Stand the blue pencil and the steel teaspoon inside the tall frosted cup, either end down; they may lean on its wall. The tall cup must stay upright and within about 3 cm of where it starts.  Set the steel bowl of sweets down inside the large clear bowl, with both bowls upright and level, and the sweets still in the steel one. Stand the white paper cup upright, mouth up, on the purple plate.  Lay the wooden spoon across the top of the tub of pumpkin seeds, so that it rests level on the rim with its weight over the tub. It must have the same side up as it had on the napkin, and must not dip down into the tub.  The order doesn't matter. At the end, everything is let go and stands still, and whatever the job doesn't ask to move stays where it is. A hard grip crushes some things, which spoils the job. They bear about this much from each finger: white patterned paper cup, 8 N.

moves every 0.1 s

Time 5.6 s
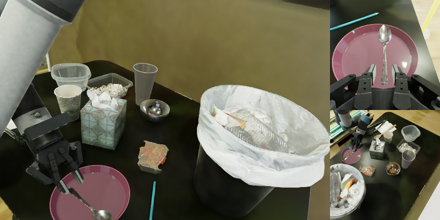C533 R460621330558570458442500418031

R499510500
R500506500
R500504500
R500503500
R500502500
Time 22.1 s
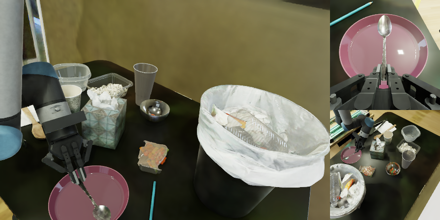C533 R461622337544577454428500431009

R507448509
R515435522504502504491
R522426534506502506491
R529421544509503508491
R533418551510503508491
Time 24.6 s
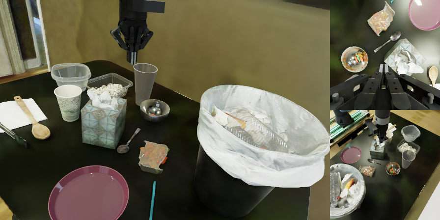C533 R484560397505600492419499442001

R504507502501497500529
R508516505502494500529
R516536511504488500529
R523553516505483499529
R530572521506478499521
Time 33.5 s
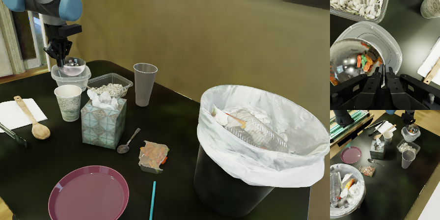C533 R407597451501600503466503406003

R501547498
R501538498
R501531498
R501525498
R501522498
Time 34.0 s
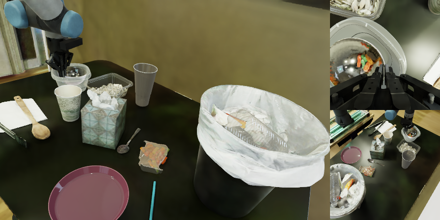C533 R407608451501600503466503406003

R501516498
R501511498
R501507498
R501504498
R501502498500501500514
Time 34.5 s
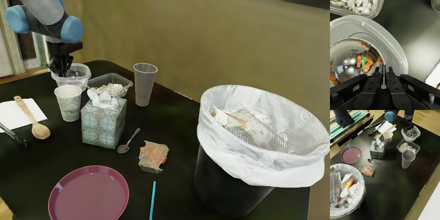C533 R407611450501600503466503406003

R501501499500501500510
R501500499500500500510
R501499500500500500510
R501499500500500500505
hold
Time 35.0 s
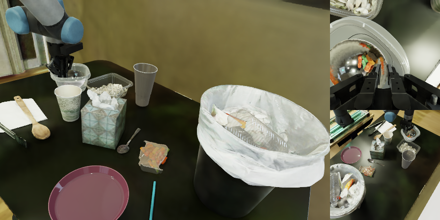C533 R407612450501600503465503406013

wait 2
R500488500
R500478501
R500463497500501500500
R500451494500502500500
R500457477500507500532
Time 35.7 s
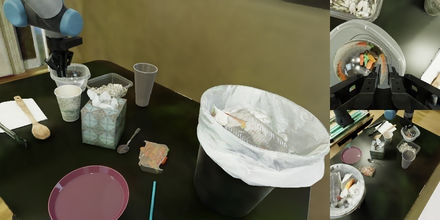C533 R407605449500600503464503407013

R499466461500511500532
R494484438499516500532
R489500420499519500532
R483512408498521500524
R478519400498522500509
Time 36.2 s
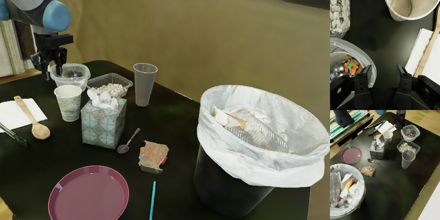C533 R405601430500600501450501413045

R476520402499522501500
R476520405499522501500
R479516421499519501500
R483512436500516500500
R488508457500511500500
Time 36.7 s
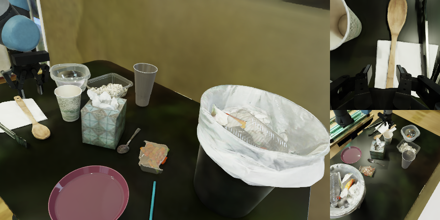C533 R398607404500600499433499426045

R493504474500507500500
R496502487500504500500
R498500494
R499499498
hold
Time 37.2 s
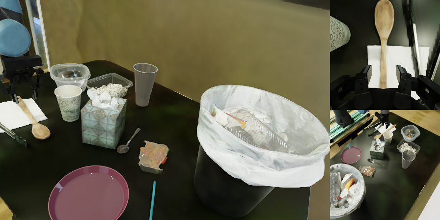C533 R397608399499600499430499429045

hold
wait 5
R500510500
R501519500
R501534499
R501546499500501500500
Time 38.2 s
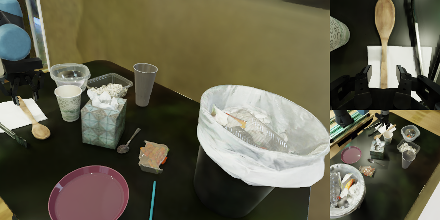C533 R397611399500600500430500429045

R500547498
R500544498
R500535498
R500528498
R500519498
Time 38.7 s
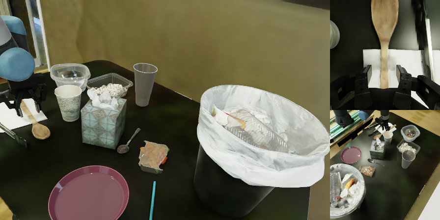C533 R397622399500600500429500430045

R500512498
R500507498
R499504498
R499503498499500500460
R499503499500500500460
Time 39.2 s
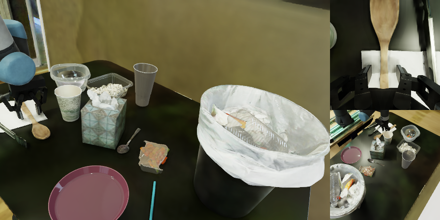C533 R397624399500600500429500430045

R500502499500500500460
R500502499
R500501499500500500463
R500500500500500500478
R500500500500500500484
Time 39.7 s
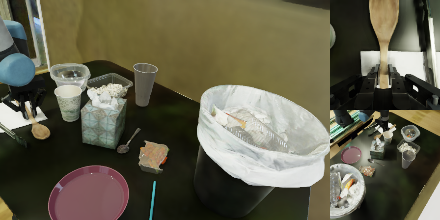C533 R397625399500600500429500430016

R500500500500500500484
R500491500500500500484
R500481500
R501462502
R503445505
R507426512
R511413518
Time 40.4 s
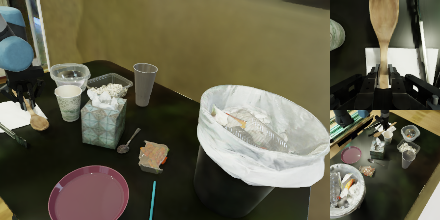C533 R397614400500600500429500430016

R517405525500501500490
R521401530
R533408538500502500490
R544416545
R557437553501503500490
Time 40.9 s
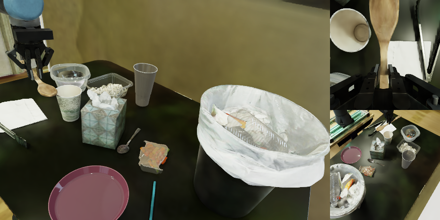C533 R405587410499600499428499431016

R568455558
R576474562
R581487563500503500490
R584496564
R585501564500503500490
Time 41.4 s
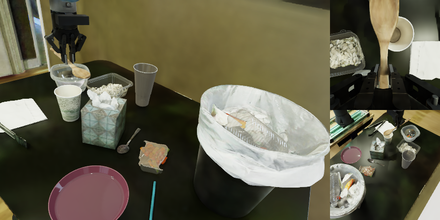C533 R427580428499600499426499433016

R582510564
R578517564500503500490
R564535563
R551551561500503500490
R536561551
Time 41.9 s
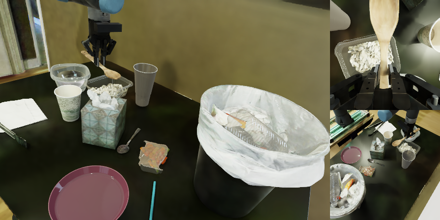C533 R448588447499600499424499435016

R524567541
R515559527
R508549517
R504536509
R502526505
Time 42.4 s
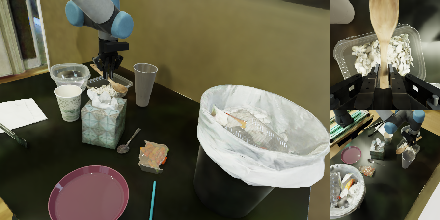C533 R453605454499600499423499436016

R500516504
R500509503
R499504502
R499501501
hold
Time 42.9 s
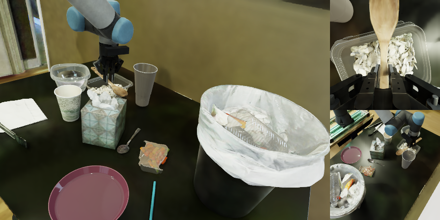C533 R453608455499600499423499436016

hold
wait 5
R500500500500500500522
R500499500500500500522
R500499500500500500522
R500499500500500500522
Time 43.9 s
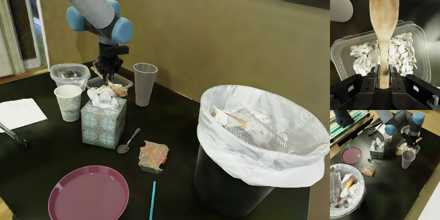C533 R453608455499600499423499436025

R500489500500500499521
R500479500500500499506
R494469494498497497500
R488461488495494495500
R473467474489488488540
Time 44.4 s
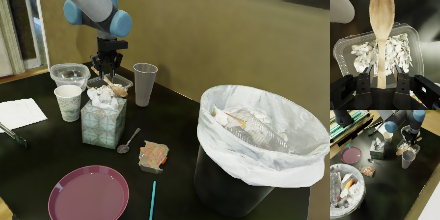C533 R451602454501600497425499434038

R460475460484482483540
R446475448480477477540
R437473439477474473540
R430472433477472468539
R427472430477471465524
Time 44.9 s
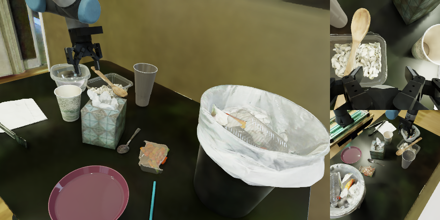C533 R435595438527594480442500419077

R429490431479472462509
R432508433480473460507
R443529441483476462500
R452544448486479464500
R464545460490484471500
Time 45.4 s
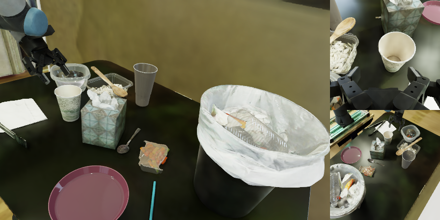C533 R416599420566571475465500406085

R473542469493488477500
R483530479496492484500
R490519487497495490500
R495511493498497495500
R498506497
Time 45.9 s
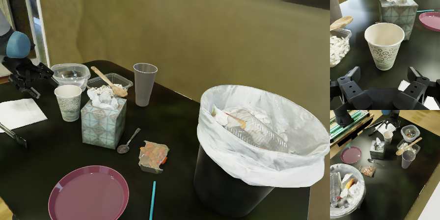C533 R410607413578558478473500404085

R499503498
R500502499
hold
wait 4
R508506498
R516512496
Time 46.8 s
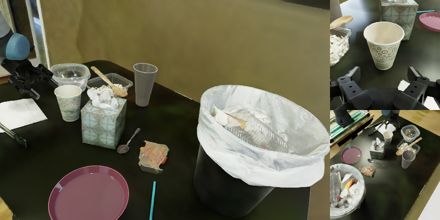C533 R411608413579557479474499403085

R533522491
R547530488
R551528486
R551524486
R543516488
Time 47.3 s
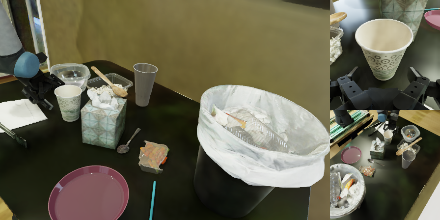C533 R423615410579558479474499403085

R535509490
R523505493
R515502495
R508501497
R505500498
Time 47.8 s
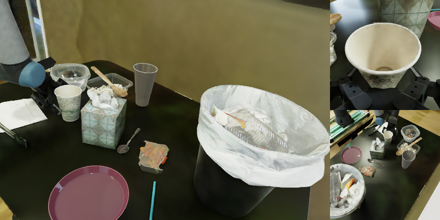C533 R429617408579557479474499403085

R503500499501501500493
R502500500501501500493
R501500500500501500493
hold
hold
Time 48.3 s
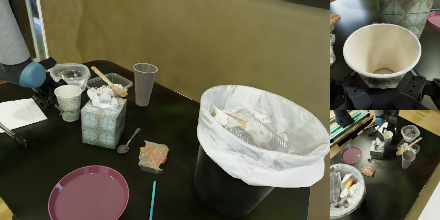C533 R430617408579557478474500404078

hold
hold
hold
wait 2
R500494501
R500488500
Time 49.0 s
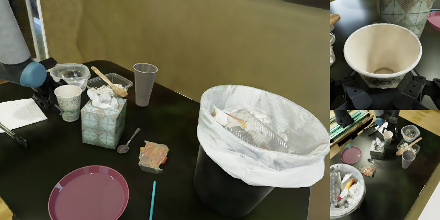C533 R430617408579557478473499404078

R500481500
R500477500
R500471499
R500466499
R500460491500504500500
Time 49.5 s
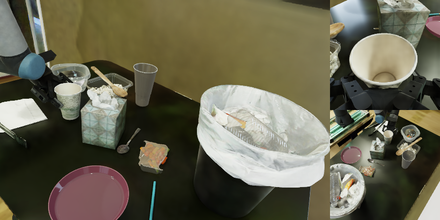C533 R430610408579557478473500404078

R501456483500508500500
R502454465500518500500
R503453449500527500500
R505450433500537500500
R506447421500544499500
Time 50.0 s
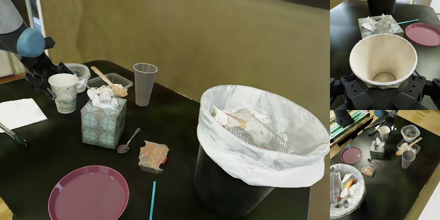C533 R431596397572558462454499411078

R512447414500549499500
R518447410500551499500
R530452410500552499500
R540457412500551499500
R550468416500550500500
